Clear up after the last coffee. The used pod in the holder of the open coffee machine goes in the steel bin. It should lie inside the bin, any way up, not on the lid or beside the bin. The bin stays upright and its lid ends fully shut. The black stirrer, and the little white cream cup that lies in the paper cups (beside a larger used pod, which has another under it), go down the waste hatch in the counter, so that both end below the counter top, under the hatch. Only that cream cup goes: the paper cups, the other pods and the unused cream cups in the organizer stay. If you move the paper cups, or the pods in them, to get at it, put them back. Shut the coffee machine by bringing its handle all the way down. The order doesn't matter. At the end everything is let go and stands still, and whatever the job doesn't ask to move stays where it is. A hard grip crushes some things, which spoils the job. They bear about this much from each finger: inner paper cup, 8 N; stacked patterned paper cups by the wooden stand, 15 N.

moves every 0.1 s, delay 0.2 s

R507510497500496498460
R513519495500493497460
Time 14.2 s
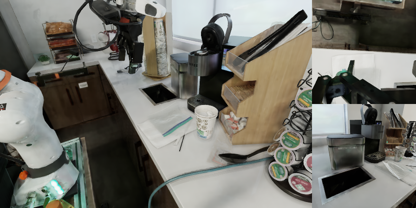C530 R470544385472595512453476585089e377478339

R526536490500486494460
R535549485499481492460
R544563481499476490462
R549571480499473488472
R552575480499470488482
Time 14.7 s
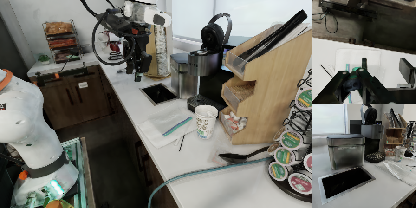C530 R480559381479598508437481575039e382477341

R553576480498469487493
R552575480498470488500
R551575480498471488500
R546570483499475490500
R541566484499480492500
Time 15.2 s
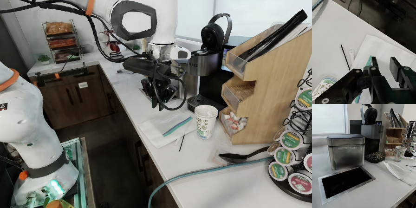C530 R497584374492600502414492551026e395476345

R534560487498485494500
R530556490499489496500
R524545494499492497500
R519536497500495499500
R514521499501497499500
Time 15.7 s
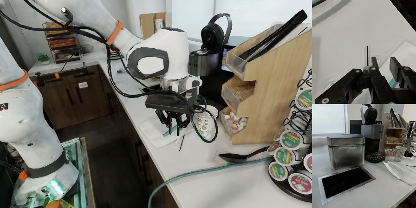C530 R509607369499600500406500535026e410477353

R511509501
R510501501
R508497501
R507496502
R506497502
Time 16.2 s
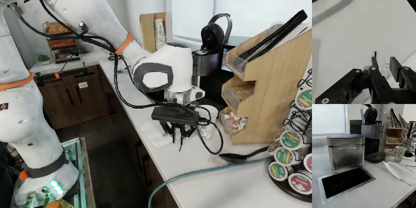C530 R511613368499600499406500533026e417478356

R505498502
R503499501
hold
hold
hold
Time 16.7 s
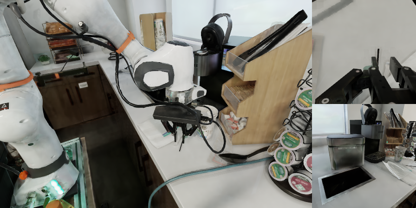C530 R512612368500600501405500532026e417478356

hold
R500504500
R500506500
R500507500
R500509500
R500510501
R500509501
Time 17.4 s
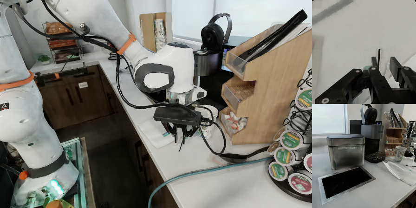C530 R512614368500600500405500532026e418479357

R500509501
R500509501
R500508501
R499509501
R499509501
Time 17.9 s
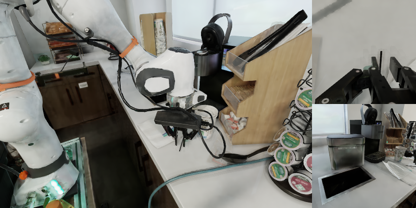C530 R513618368500600500405500532026e421480359

R499509501
R499509501
R498510501
R498507501
R498507502
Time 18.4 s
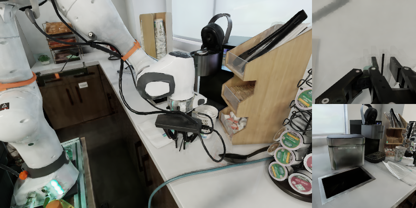C530 R513621368500600500405500532026e423481360

R498506502
R498506502
R498507502
R498507503
R497508503
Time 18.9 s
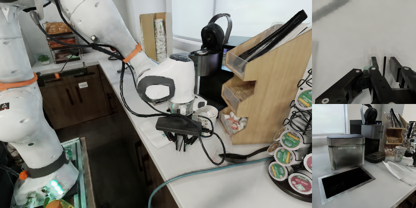C530 R513623368500600500405500532026e424481361

R497508503
R497510503
R496512502
R500500500
hold
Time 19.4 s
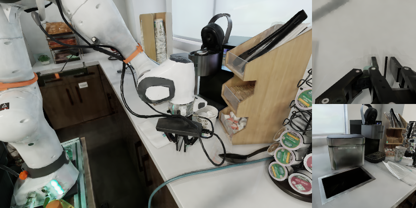C530 R514623368501600501405501532026e425482361

hold
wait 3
R497501500500500500474
R495502500500500500474
R495502500500500500477
R494500499500500500488
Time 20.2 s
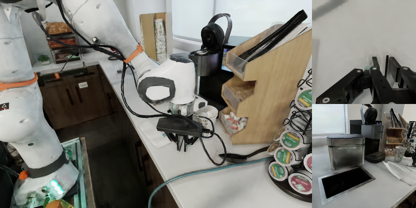C530 R514623369501600501405501532008e425482361

R493500499
R494500499
R491497492
R489494485
R486490479
R484486474
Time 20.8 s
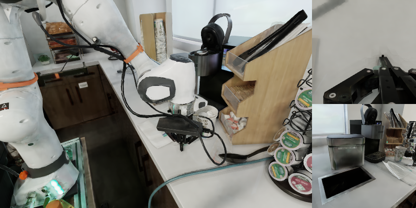C530 R514623367501600501405501532002e424481360

R484476476
R484468480
R484465487
R485467491
R485476495
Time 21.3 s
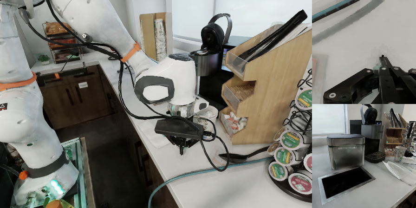C530 R513618360502600500405501532002e421480357

R486485497
R487492497
R488495497
R488496497
R490496498
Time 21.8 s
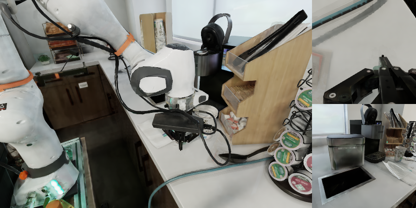C530 R511613359501600501405501531002e415478354

R493496499
R496496500
R499498501
hold
R502501501
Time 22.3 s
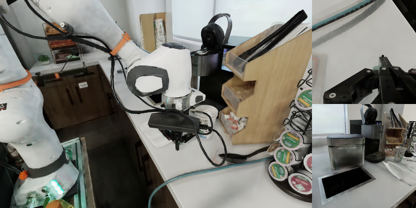C530 R509611359501600501405501532002e413477352

R502502501
R502502501
R502502501
R502502501
R502502501
R502502500
R502502500
R502501500
R502501500
R503500500
R503500499
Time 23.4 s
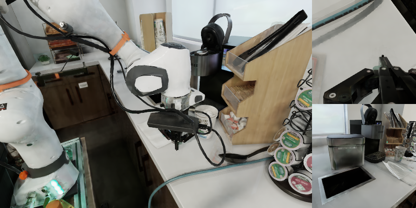C530 R509612359501600501405501532002e413477352

R503499499
hold
hold
hold
hold
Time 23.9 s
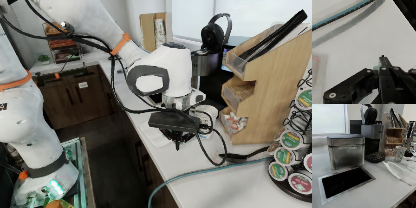C530 R510612359501600501405501532002e413477353

hold
R497500513
R495499526502498500498
R492497548503497500498
R488496566505496499498
R485494583507495499498
R483492592508494499499
R482491596509494498498
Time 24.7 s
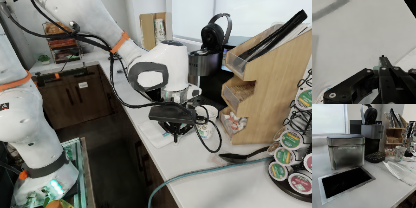C530 R507611378501600504404500527002e413477356

R483490597509494498499
R484490596509494497499
R486491595508494497498
R488493595508495498498
R489495595508495498499
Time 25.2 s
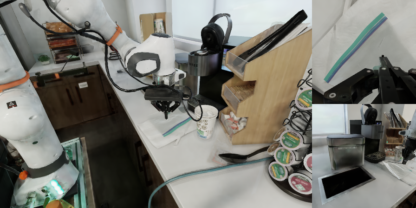C530 R500608411501599513402499518002e412478361

R491500595507495498499
R493504595507495498499
R495512586506496499498
R498518577505497499499
R501525566504499499498
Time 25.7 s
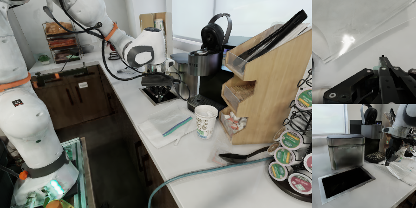C530 R494607449501598521400500509002e416481372

R503530559503500499499
R504534554
R504537552
R504533544
R505529537
